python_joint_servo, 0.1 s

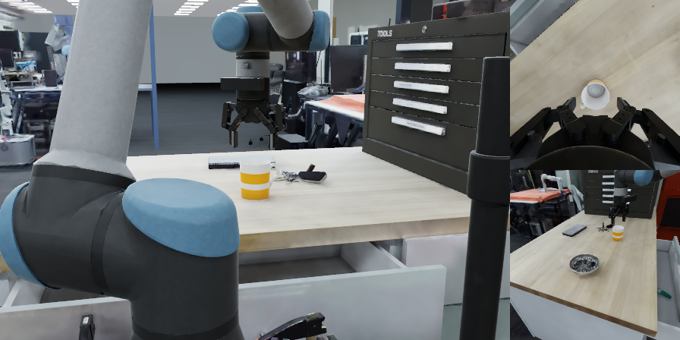R joints -204 -67 89 -112 -90 -178, 628 -134 122, 0 0 -100, 44 90 0, 85. Camera -511 -26 321, 97 -10 -22, -10 -100 0
arm.servo_j([-3.561, -1.174, 1.552, -1.948, -1.573, -3.110])
arm.gripper.move(0.085)

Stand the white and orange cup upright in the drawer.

arm.servo_j([-3.562, -1.161, 1.537, -1.945, -1.576, -3.111])
